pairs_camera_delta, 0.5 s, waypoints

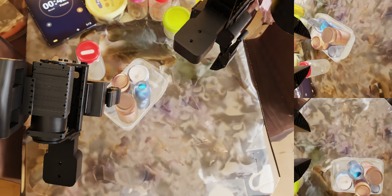R 118 -87 607, -5 39 92, -78 -59 21, 50. L -98 -14 582, 6 -8 99, -99 -14 5, 51. Camera 746, 0 -34 -94

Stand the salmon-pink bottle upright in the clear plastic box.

done
